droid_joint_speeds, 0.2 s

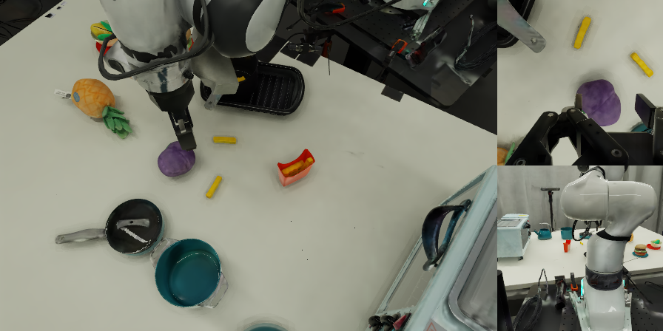R joints -4 49 4 -74 -2 123 24, 746 -10 116, -1 2 -100, 41 91 2, 64. Camera 890 335 665, -30 -34 -89, -74 68 -1

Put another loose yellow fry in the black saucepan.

[0.13, -0.22, -0.13, -0.55, 0.11, 0.34, 0.63, 0.41]
